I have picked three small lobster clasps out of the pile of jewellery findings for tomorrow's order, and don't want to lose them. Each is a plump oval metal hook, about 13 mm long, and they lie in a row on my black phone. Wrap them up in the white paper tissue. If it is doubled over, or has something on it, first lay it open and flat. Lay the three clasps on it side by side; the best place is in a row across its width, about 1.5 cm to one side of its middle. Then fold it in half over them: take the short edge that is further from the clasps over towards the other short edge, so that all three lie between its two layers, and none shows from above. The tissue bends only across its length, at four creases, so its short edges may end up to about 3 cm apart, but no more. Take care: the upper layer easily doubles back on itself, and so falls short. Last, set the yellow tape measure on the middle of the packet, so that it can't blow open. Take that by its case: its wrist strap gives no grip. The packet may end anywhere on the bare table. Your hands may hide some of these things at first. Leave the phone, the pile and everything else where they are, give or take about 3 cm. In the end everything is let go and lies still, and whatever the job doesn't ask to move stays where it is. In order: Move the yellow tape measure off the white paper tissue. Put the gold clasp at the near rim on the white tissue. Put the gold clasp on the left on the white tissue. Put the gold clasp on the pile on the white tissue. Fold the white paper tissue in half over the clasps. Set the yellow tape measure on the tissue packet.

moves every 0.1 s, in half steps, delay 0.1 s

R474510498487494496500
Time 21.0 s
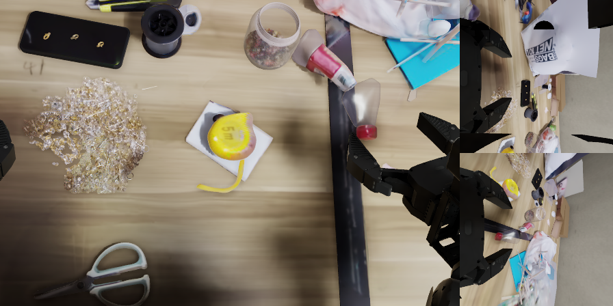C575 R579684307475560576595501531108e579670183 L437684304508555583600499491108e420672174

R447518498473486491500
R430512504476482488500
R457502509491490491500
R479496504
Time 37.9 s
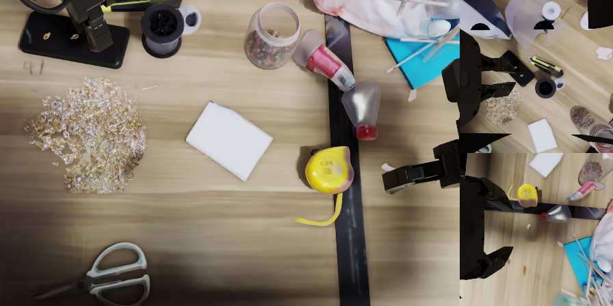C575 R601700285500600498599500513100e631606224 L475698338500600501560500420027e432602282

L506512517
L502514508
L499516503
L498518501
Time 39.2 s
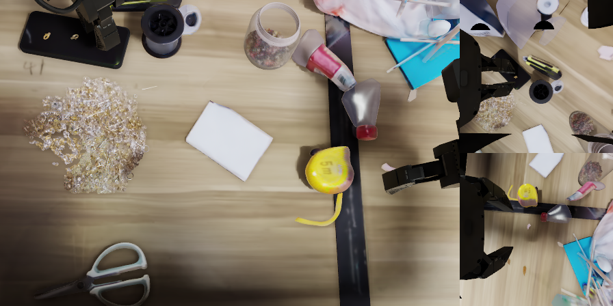C575 R601700285500600498599500513100e631606224 L477704341500600501560501420026e438607282

L499528498498500501494
L500518500
L500514500
L498514501
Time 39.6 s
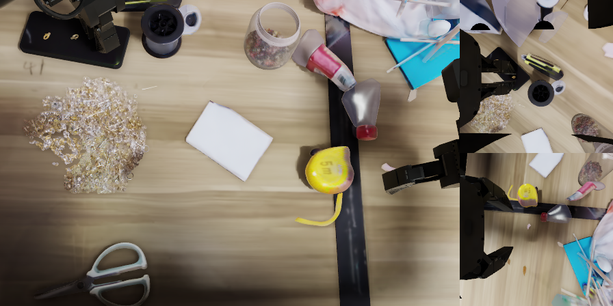C575 R601700285500600498599500513100e631606224 L477708341500600500560500420020e440609282

L500516500
L500514500
L500514500
L500514500
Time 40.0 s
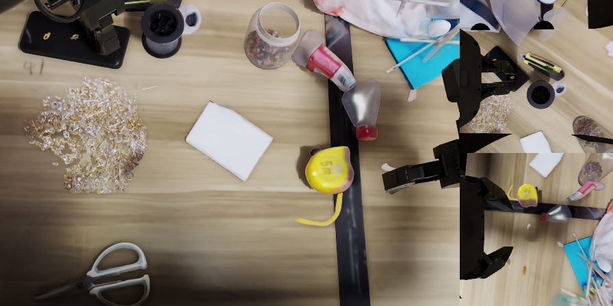C575 R601700285500600498599500513100e631606224 L477711342500600500560500420020e440611282

L499510498
L499504498
hold
hold
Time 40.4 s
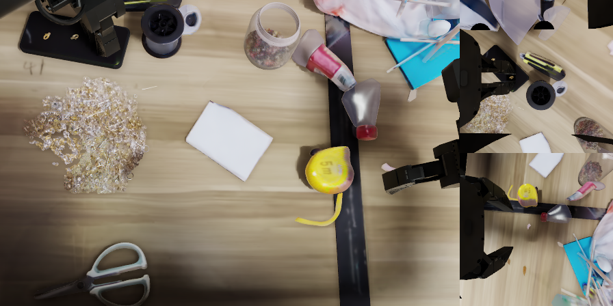C575 R601700285500600498599500513100e631606224 L477712341500600500560500420020e441611282

L500502500500500500495
L500504500500500500495
L500504500500500500494
L498502501500500500494
L498502501500500500494
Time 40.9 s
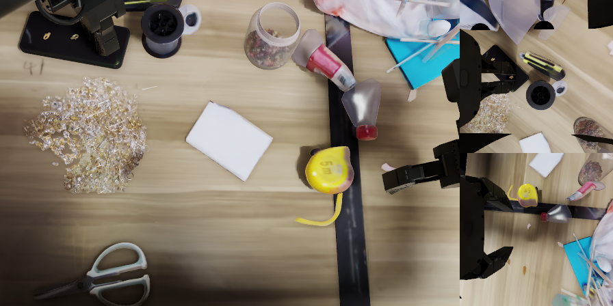C575 R601700285500600498599500513100e631606224 L477712341500600500560500420014e441612282

L498502501500500500495
L498504501500500500495
L497502499500500500495
L497502499500500500495
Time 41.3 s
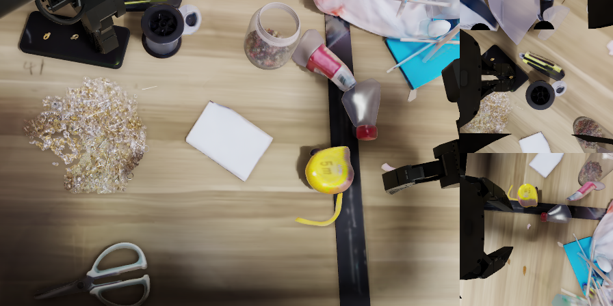C575 R601700285500600498599500513100e631606224 L477712342500600500560500420007e441612282

L497502499500500500495
L497502499500500500495
L497502499500498500507
hold
hold
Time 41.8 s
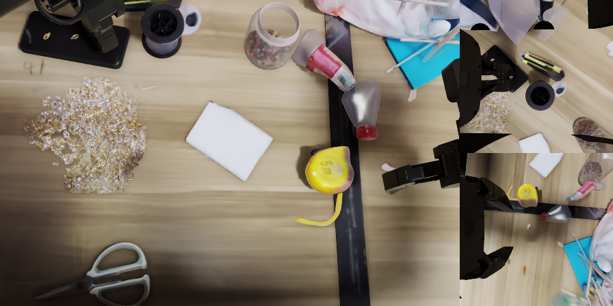C575 R601700285500600498599500513100e631606224 L477712342500600501560500420007e440611282

L498502496
L500476496
L504448495
L535448489502494499500
L559466479505488497500
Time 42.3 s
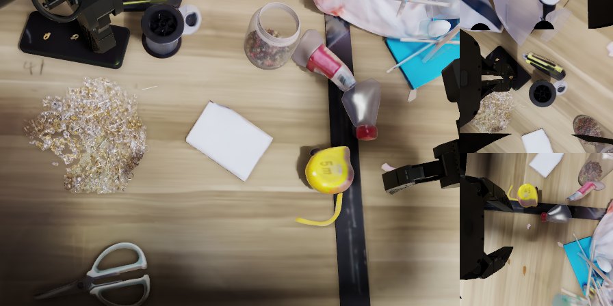C575 R601700285500600498599500513100e631606224 L477708340499600500562500421007e439610282

L554484474503492496500
L557492471500492496500
L562494468501486497500
L569494464502486495500
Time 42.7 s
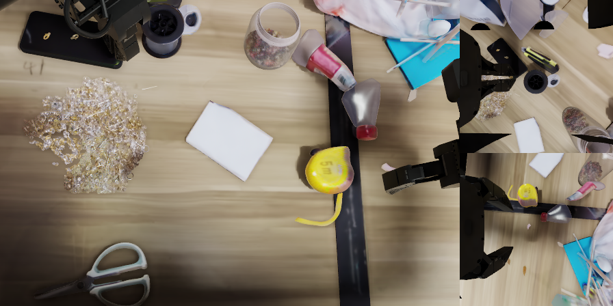C575 R601700285500600498599500513100e631606224 L487705335499600502568502427007e440611282

L567496468502486495500
L566496466502486495500e508510498
L564496467503488496500e504502500
L552498471503488501500
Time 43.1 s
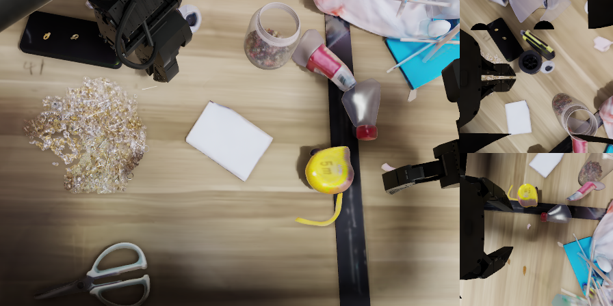C575 R601700285500600498599500513100e631606224 L501705327503600503576500435007e442616282

L560498469504486498500
L561500466504488498500
L561498462501490497500
L564498463501488497500
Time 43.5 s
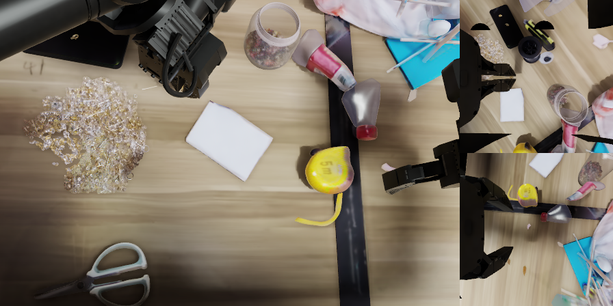C575 R601700285500600498599500513100e631606224 L512705321502600506583501444007e443618281

L564498463501488497500
L558502464501488497500
L551506469503490496500
L544506473501492497500e514526493
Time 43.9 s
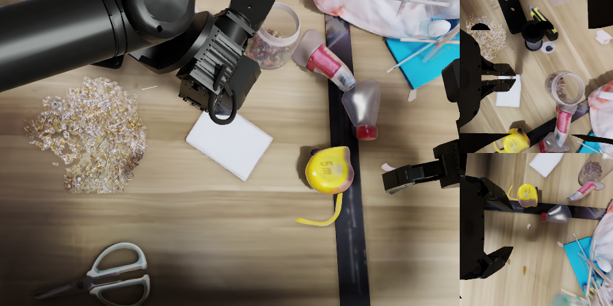C575 R601700285500600498599500513100e631606224 L523706315503600507588501452007e445622281

L531500482e513516495
L520508490
L511514499
L508516498
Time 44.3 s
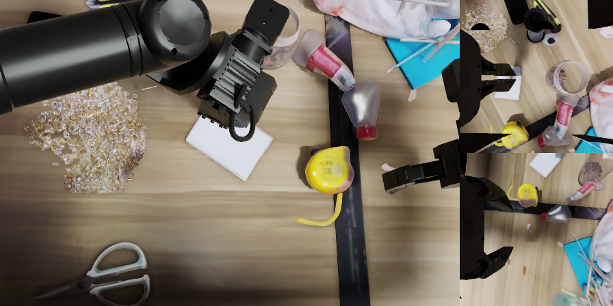C575 R601700285500600498599500513100e631606224 L528708311504600507589500454007e447625280

L506514499
L504512500
L503512501
L504510503
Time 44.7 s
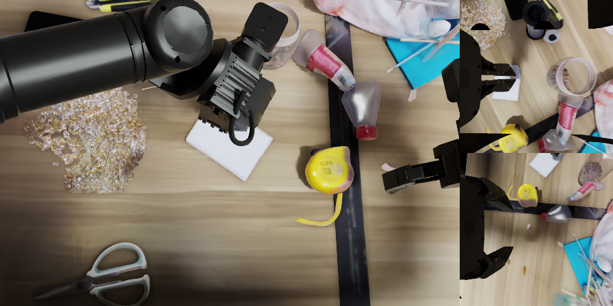C575 R601700285500600498599500513100e631606224 L529711311503600507589500454007e448627279

L504510503
L503508501
L504502500
L504498500
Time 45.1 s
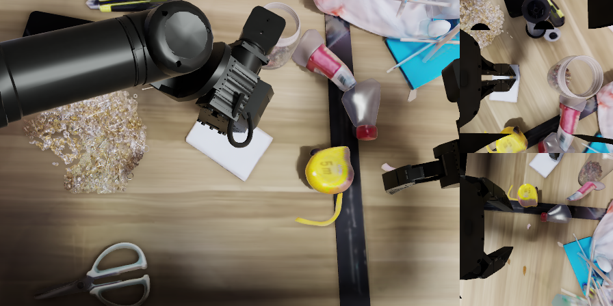C575 R601700285500600498599500513100e631606224 L528714311503600507589500455007e449628279

L505496502
L504496503
L503496501
L503496501
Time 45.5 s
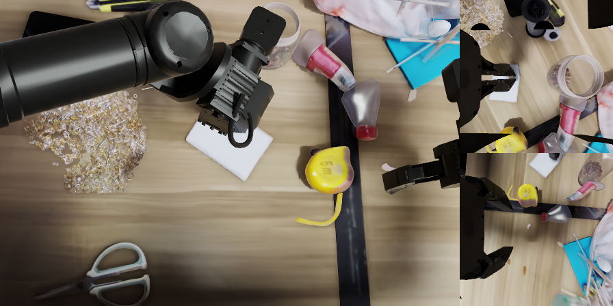C575 R601700285500600498599500513100e631606224 L529714311503600507589500455007e449628279

L503496501
L503496501
hold
L501498502502500499519
L501496502502500499519
L498472501500500500514
L497448504500500500506
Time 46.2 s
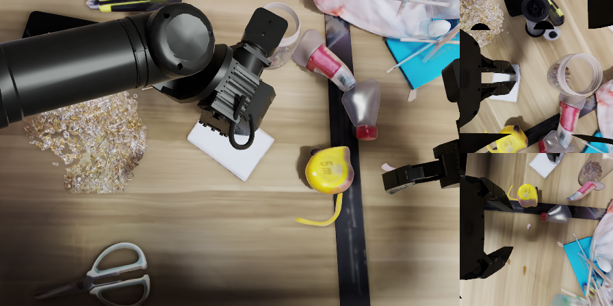C575 R601700285500600498599500513100e631606224 L529713311504600508589500454022e448627279

L475450517500502500500
L451466527498504501500
L435484536497504504500
L436494537496506502500
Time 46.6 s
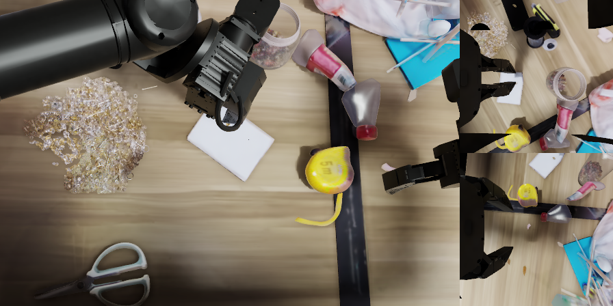C575 R601700285500600498599500513100e631606224 L523705314503600506588500452025e444623281

L440500536496504502500
L436502537497502504500
L435502536496504505500
L435502536497504504500
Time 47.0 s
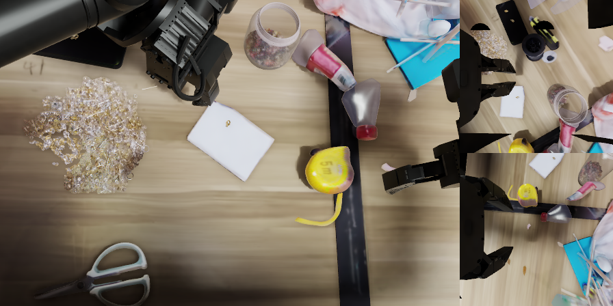C575 R601700285500600498599500513100e631606224 L510704320502600502586500448025e441620281

L436500537499504503500e496494500
L437500535496506502500
L442500532
L442498532498502501500
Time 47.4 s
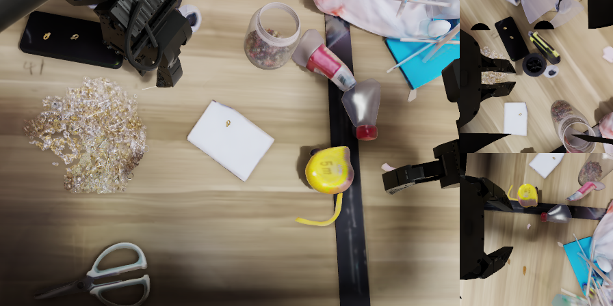C575 R601700285500600498599500513100e631606224 L497705327500600500583500444025e441618282

L439498534500506500500
L440496536
L442496532500504500500e486466503
L438498532500506500500e488464502
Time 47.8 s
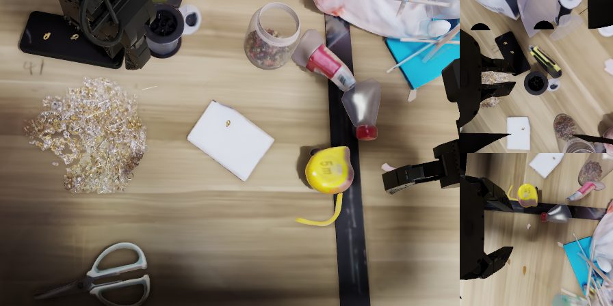C575 R601700285500600498599500513100e631606224 L486705334501600499581499442025e439615282

L429498537503506505500
L439502529502506504500
L452502525
L459502521500504500500
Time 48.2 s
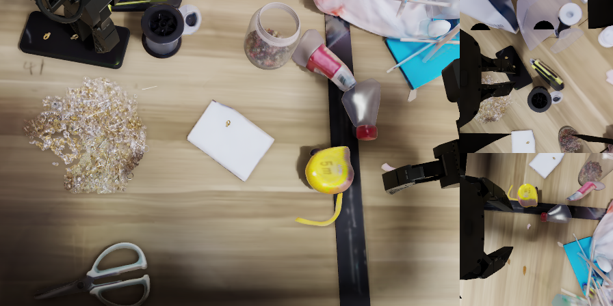C575 R601700285500600498599500513100e631606224 L474704340500600500579500438025e437610282

L466502517
L469502514
L480510508
L489516505
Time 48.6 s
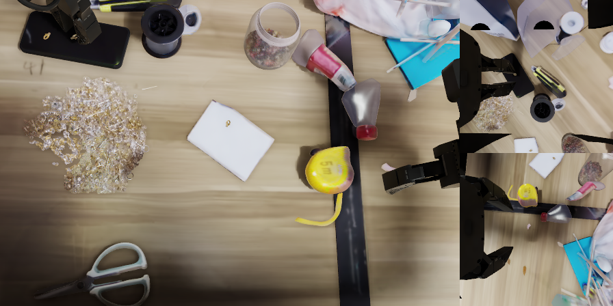C575 R601700285500600498599500513100e631606224 L468705343500600500578500437025e435609282

L496518502
L497520499
L497518499
L496518500e504500500
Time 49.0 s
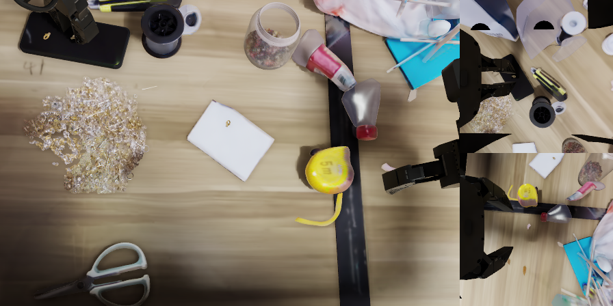C575 R601700285500600498599500513100e631606224 L467707344500600500578500437025e436610282

L497514499
L492506502
hold
hold
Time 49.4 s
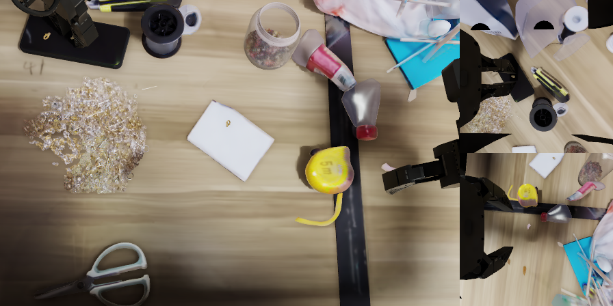C575 R601700285500600498599500513100e631606224 L467710344500600500578500437025e437610282

hold
L499506503501502502495
L497510504501502502495
L498514501500500500494
L497518499
L499512498
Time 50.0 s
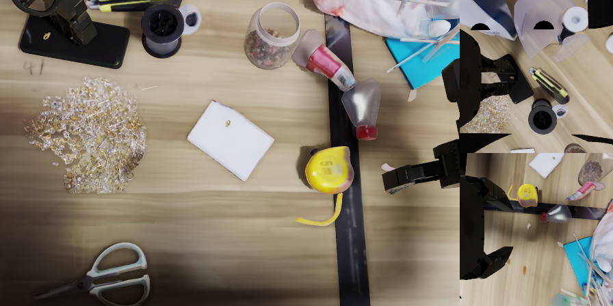C575 R601700285500600498599500513100e631606224 L466711345500600501578501437021e437611282

L501506497
L501504497
L501504497
hold
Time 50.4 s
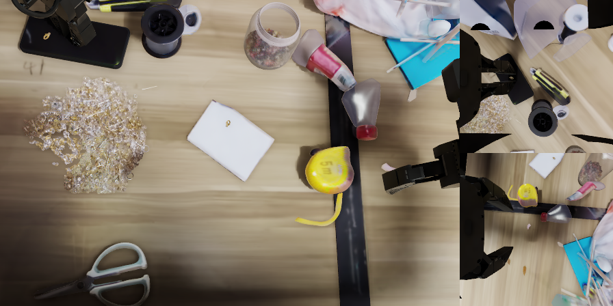C575 R601700285500600498599500513100e631606224 L466712345500600500578500437019e437611282

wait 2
L500502500500500500495
L500502500500500500495
L500502500500500500494
L500502500500500500494
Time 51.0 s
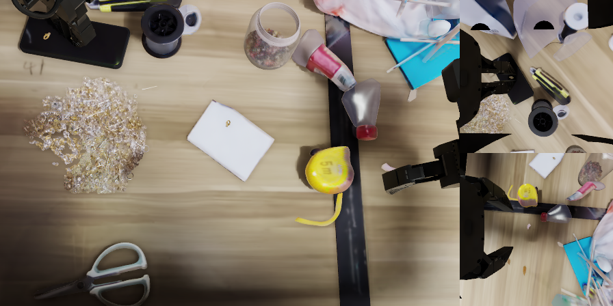C575 R601700285500600498599500513100e631606224 L466712344500600500578500437016e437612282

L498502501500500500494
L498502501500500500495
L497502499500500500495
L497502499500500500495
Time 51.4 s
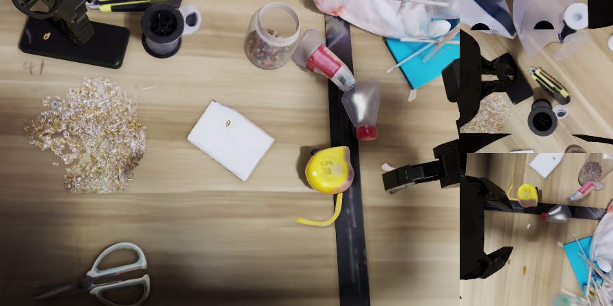C575 R601700285500600498599500513100e631606224 L467712345500600500577500437008e437612282

L497502499500500500495
L497502499500500500495
L497502499500500500495
L499474498500500500495
L503446496498500501507
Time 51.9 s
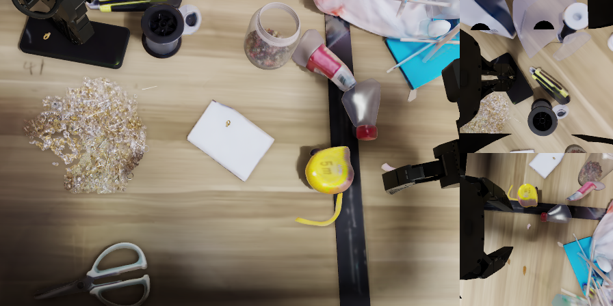C575 R601700285500600498599500513100e631606224 L466712344500600500577500437006e437611282

L531450486502498499500
L556468473504496498500
L551484472
L549492473500496496500
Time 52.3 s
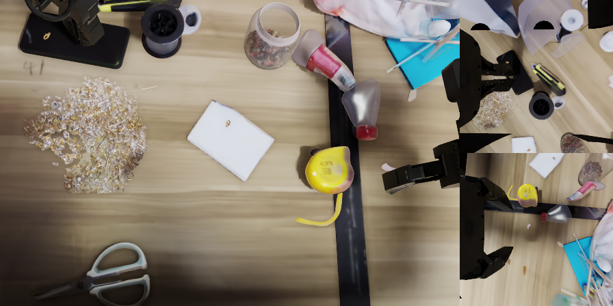C575 R601700285500600498599500513100e631606224 L472705341499600501579502438007e435608282

L559496465501494497500
L561498462498494496500
L561498462499496498500
L562498463501496497500
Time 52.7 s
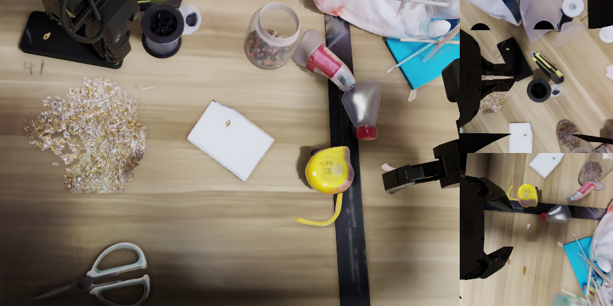C575 R601700285500600498599500513100e631606224 L483705334499600502582501442007e435611282

L564498463501496497500e497500499
L559498463501496497500e500500500
L554498465503496501500
L558498464502496499500
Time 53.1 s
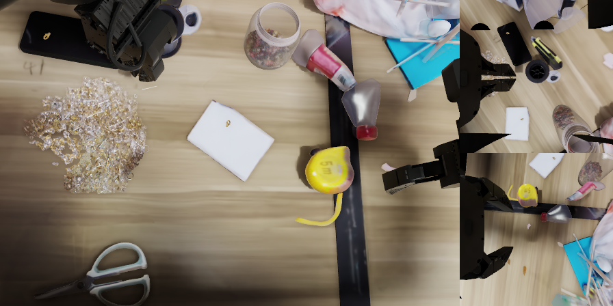C575 R601700285500600498599500513100e631606224 L495704327501600503584501446007e435612282

L559500461501496497500
L562500459501496497500
L560500460499496498500
L560498460499496498500e517526498
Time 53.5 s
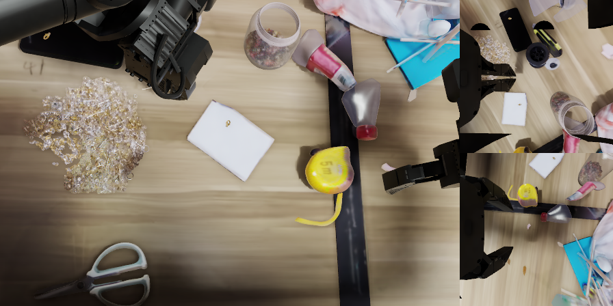C575 R601700285500600498599500513100e631606224 L507704319501600504586501450007e437614282

L561498462502496499500e519530497
L567498456500496496500
L560500460500496496500
L549504468
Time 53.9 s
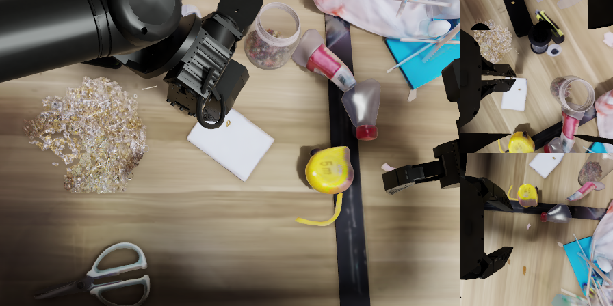C575 R601700285500600498599500513100e631606224 L519705312501600505588501453007e441619281

L543506471499498498500
L528502481
L513512491
L507518496
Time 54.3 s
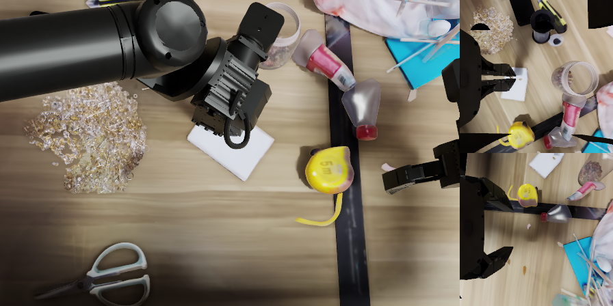C575 R601700285500600498599500513100e631606224 L526706307502600505589501454007e445621281

L507518496e506522495
L504514500e504522495
L505512497
L504512500
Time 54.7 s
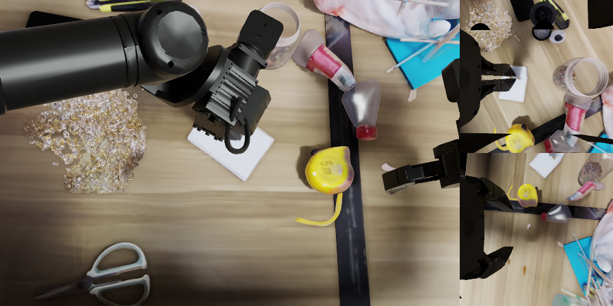C575 R601700285500600498599500513100e631606224 L526711307502600505589501454007e445624280

L504512500
L503512501
L502508499
hold
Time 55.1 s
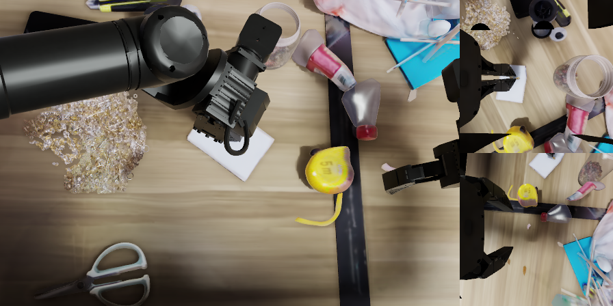C575 R601700285500600498599500513100e631606224 L526713307502600505589500455007e446626280

hold
hold
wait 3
L501498502500500500520
L500498500500500500520
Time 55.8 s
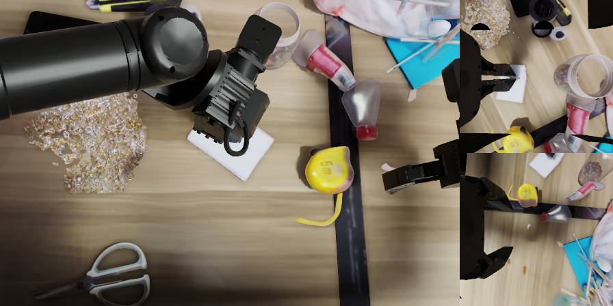C575 R601700285500600498599500513100e631606224 L527713307502600504589500455008e446626280

L498474501500500500515
L497448504500500500506
L476448519500504500500
L452464529500508500500
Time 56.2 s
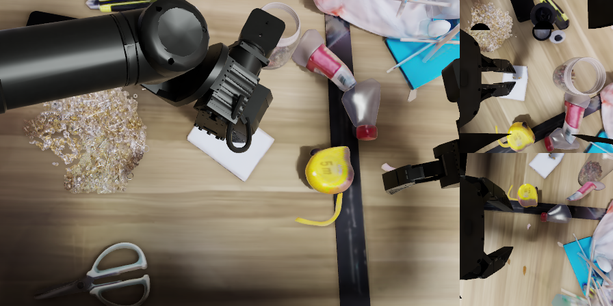C575 R601700285500600498599500513100e631606224 L526708307502600504588500453025e445623280

L438484537501508502500
L436494537499510503500
L440498533498510501500
L436498537498508501500e479502499
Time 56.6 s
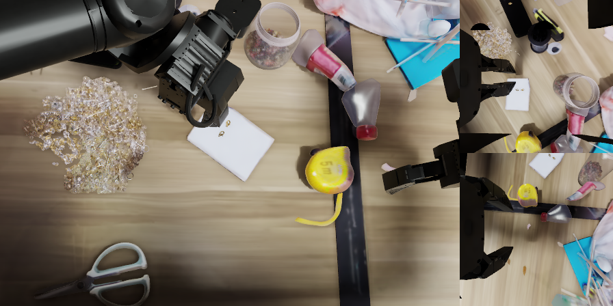C575 R601700285500600498599500513100e631606224 L514705313502600503584500446025e439620281

L435498536498508501500e484502499
L444500531497506499500
L442498532496508502500
L438496537499510503500
